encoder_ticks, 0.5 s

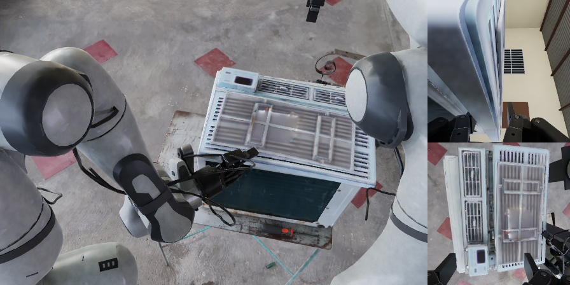R joints 11 23 -8 -64 9 73 106, 595 -193 622, -25 8 -97, -95 20 26, 88. L joints 20 16 -44 -164 -146 101 97, 363 -67 363, 55 -83 -2, 1 -2 100, 41. Camera -114 30 1152, 55 0 -83, 0 -100 0
2174,2311,1952,1323,2152,2883,3251,88,2273,2234,1552,177,385,3201,3151,41

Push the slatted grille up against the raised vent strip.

2174,2311,1952,1323,2152,2883,3251,88,2275,2129,1523,137,401,3243,3066,41
